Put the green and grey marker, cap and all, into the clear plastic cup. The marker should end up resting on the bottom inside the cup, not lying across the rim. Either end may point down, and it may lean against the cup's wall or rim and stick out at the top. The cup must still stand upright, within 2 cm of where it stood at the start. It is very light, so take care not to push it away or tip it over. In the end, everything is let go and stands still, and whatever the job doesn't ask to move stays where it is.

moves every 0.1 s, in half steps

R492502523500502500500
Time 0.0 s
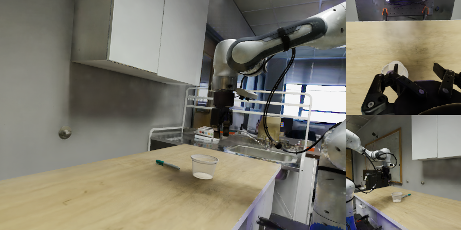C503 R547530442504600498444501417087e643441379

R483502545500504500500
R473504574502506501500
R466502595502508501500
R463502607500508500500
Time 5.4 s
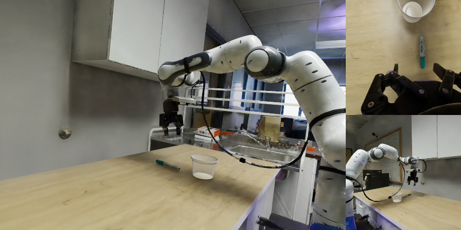C503 R502542501518597484436499423087e577462431

R443536484492496485500
R454538485494498486500
R457536482494498486500
R461534484495498488500
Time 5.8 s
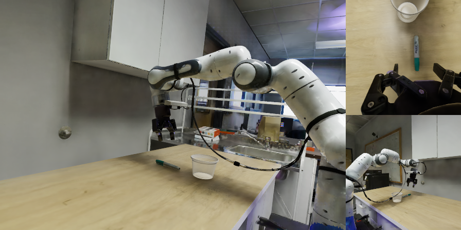C503 R497548497526594478439499421087e569472435

R464530488498498490500
R474526493499500493500
R481522497499500493500
R489518499501500494500
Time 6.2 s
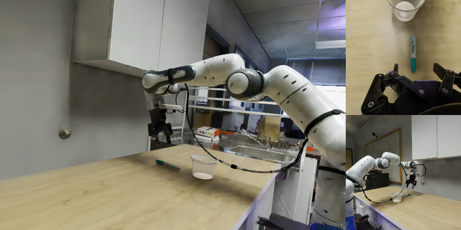C503 R494552495530592476441498420087e565479437

R491516500501500494500
R493516501
R494516499501500494500
R493512501
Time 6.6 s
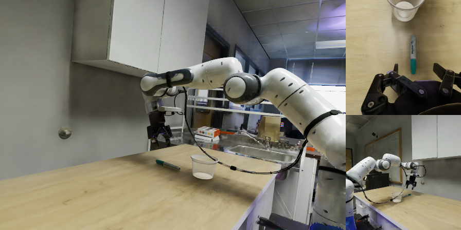C503 R494555494532591474441498419087e564482438

R492506503
R493502505
R493500505
R494498503
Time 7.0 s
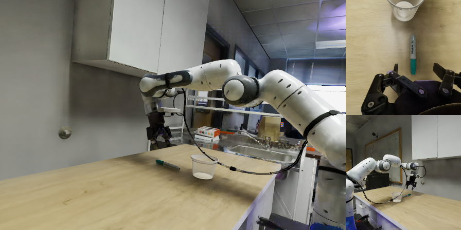C503 R494556494533591474441498419087e563484438

R495498504
R496500503
hold
hold
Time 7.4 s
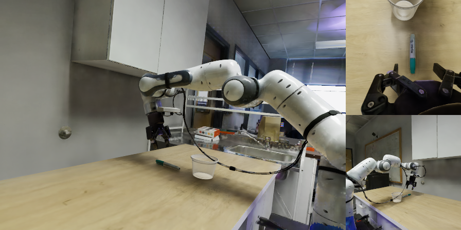C503 R493556494533591475441499419087e563484438

hold
hold
hold
hold
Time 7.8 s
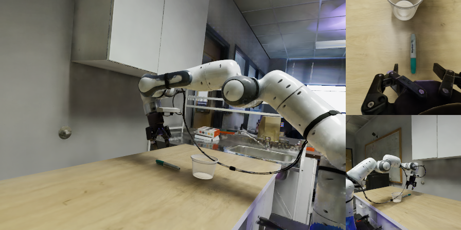C503 R493556494533591476441500419087e562484438

hold
R513516489500500500487
R524532476500502500487
R533548467500502500471
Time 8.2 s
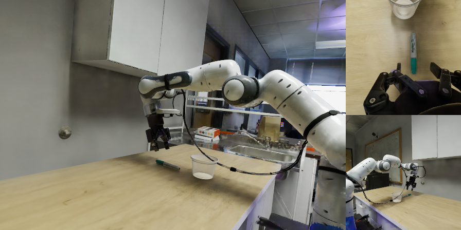C503 R494559494533591476440500420075e563483438

R541548460500504500481
R544540460499504502482
R543528461499502502491
R538514466
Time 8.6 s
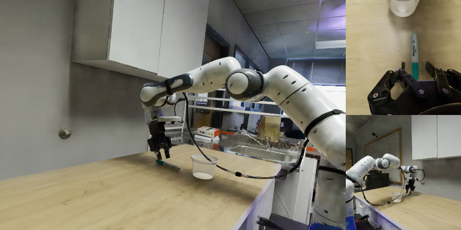C503 R496566491533591475440501420056e565478436

R532510469499502502485
R527510474499502502485
R524512476501502503487
R523514478
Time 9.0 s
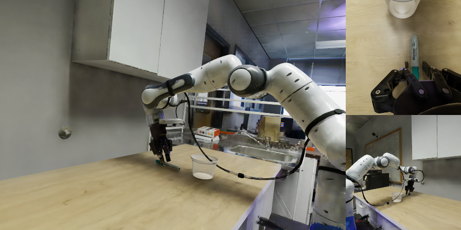C503 R498569489533591475439501421041e566476435

R522514480
R524514481
R521508482
R520504483
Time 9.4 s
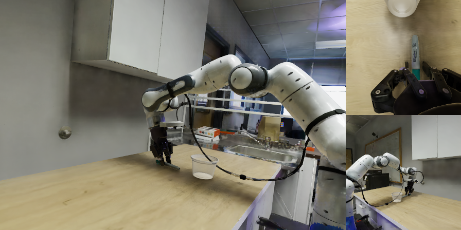C503 R499571489533591475439501421041e566475434

R517498484
R516494486
R515494488
R515494488
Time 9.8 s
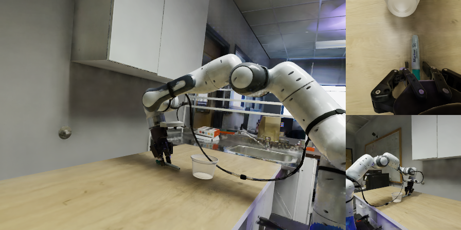C503 R499571489532592476439501421041e567474434

R517498484
R520504483
R517512484
R513516489
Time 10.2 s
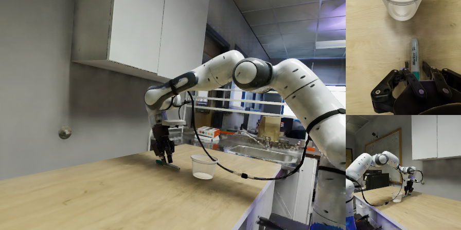C503 R501570487532592476439500421041e568470433

R505514494
R501508498
R497502501
R495498502
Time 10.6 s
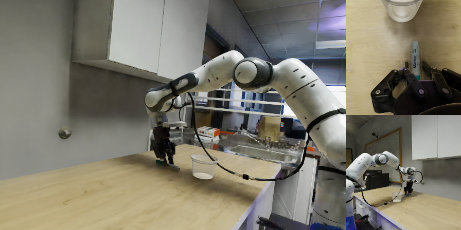C503 R502571486532591475439500421041e569470433

R494498503
R494498503
R494498503
R494498503
R494498503
R496500503
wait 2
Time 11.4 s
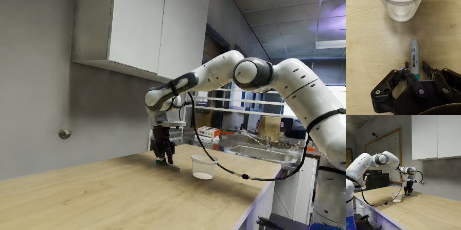C503 R501571487532592475439500421041e568470433

hold
hold
hold
hold
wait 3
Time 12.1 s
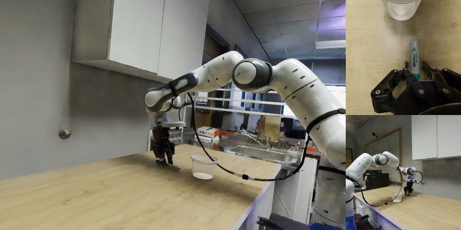C503 R501571487532592475439500421041e568471433

hold
hold
R502498501498500499460
R502498501498500499460
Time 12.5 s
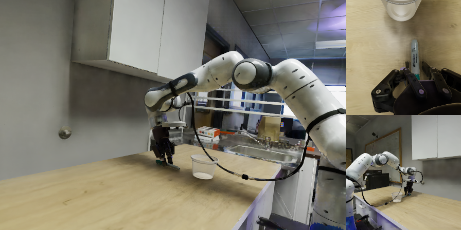C503 R501571487532591475439500421033e568471433

R500500500500500500461
R500502500500500500471
R500502500500498500480
R500502500500498500480
R500502500500498500480
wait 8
R502480501
R502458501
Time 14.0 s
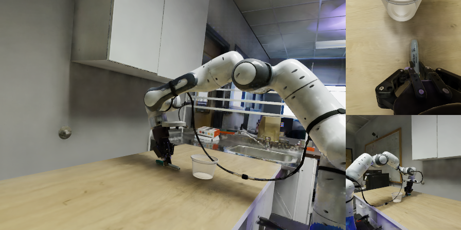C503 R501570487532591475439500421019e568471433

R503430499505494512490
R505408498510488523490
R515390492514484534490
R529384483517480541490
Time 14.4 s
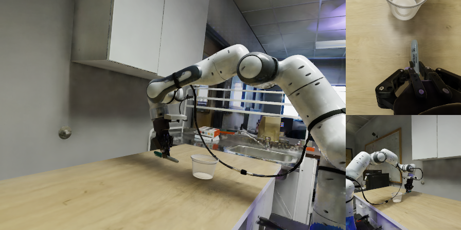C503 R498560489524595481444497417019e573464429

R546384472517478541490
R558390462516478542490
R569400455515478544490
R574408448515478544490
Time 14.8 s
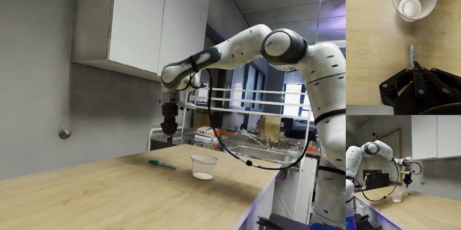C503 R501544488506599492456495410000e587449420

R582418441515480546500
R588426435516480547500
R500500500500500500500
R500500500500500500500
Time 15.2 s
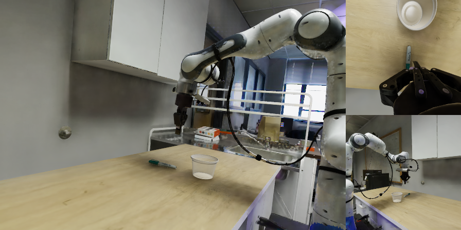C503 R508533484490600497464494407000e602441410

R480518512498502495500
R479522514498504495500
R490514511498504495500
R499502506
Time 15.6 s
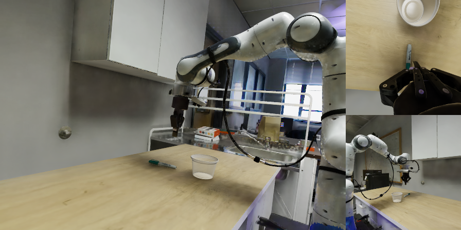C503 R505537486492600496465493407000e599442412

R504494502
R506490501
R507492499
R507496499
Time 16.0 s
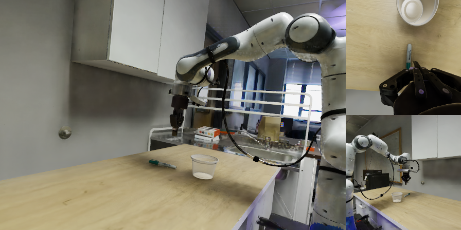C503 R505536486493600495463493407000e598443413

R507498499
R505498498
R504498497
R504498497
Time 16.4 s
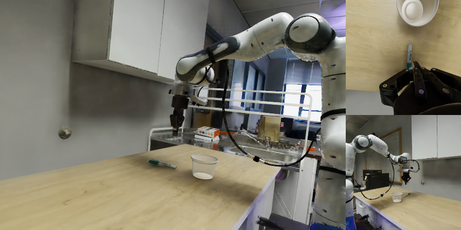C503 R505536486493600496463494407000e598442413

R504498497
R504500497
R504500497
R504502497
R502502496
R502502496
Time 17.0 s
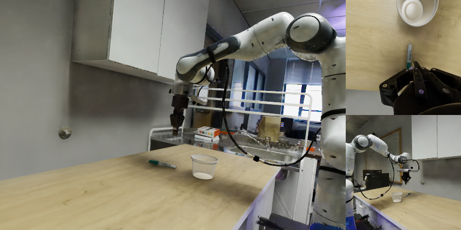C503 R505536486493600496463494407000e598443413

R483512502499500493540
R463520510497500485540
R436534519494500477540
R410546530493500469540
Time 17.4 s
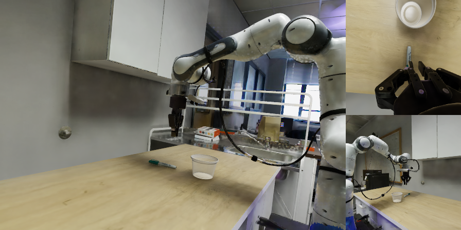C503 R504537485501600494462495407025e594445415

R399554538492500469540
R401564539493502469540
R410566539494502472540
R423560535495502475538
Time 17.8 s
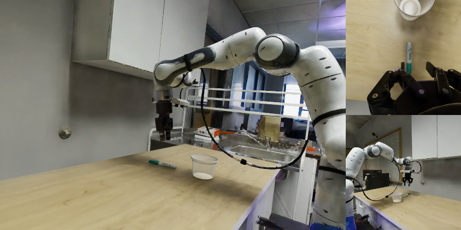C503 R495545488516598490461497408063e579456424

R432550530497500480529
R441540526498500483520
R453532521498500487510
R463528515498500490500
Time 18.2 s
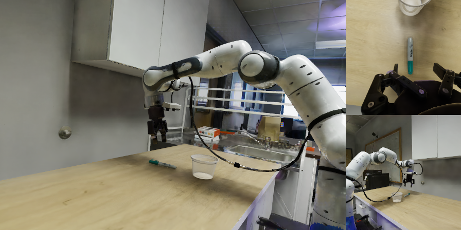C503 R490550490524596487460498408087e570467430

R469528511500498491500
R475528509502498492500
R477528506502498492500
R478528504502498492500
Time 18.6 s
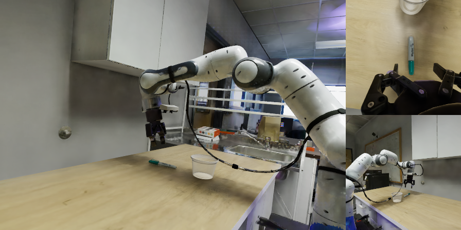C503 R489553491528595487460499408087e567471432

R479524505501498494500
R479518505
R479514505
R481510506
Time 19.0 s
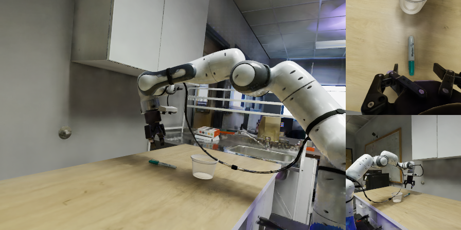C503 R489554491529595486460499408087e565474432

R482510504
R484508505
R487504504
R491500504
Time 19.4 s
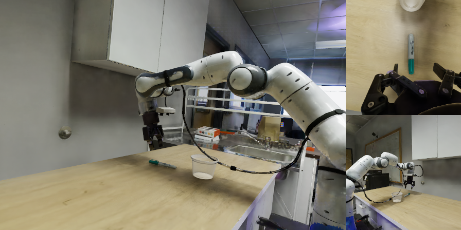C503 R487556491530594487461500408087e563476432

R495496504
R501494503
R502496501
hold
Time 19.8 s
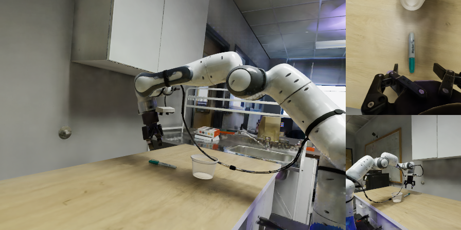C503 R486555492530595488461501408087e563477432

hold
R502500496
R502500496
R502500496
R502500496
R502500496
R502500496
R502500496
R502500496
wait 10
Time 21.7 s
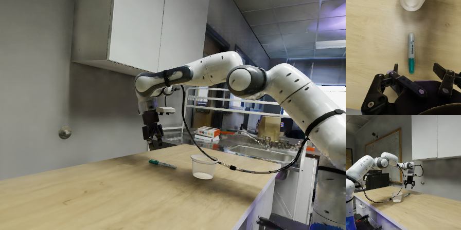C503 R487555491530594487461500408087e563477432

hold
hold
hold
hold
R513520498500502500487
